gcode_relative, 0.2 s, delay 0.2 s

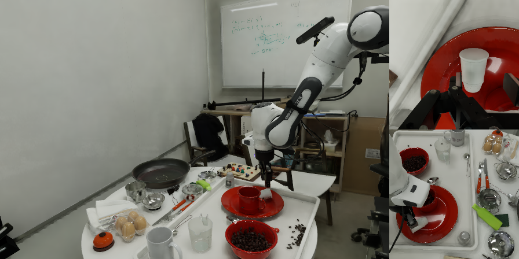R 571 -246 98, -2 -11 -99, -49 87 -9, 56. Camera 312 746 607, 50 -83 -26, -86 -50 -5

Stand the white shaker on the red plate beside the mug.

G91 G1 X0.0 Y0.0 Z0.0 A0.0 B0.0 C0.0 S55.2
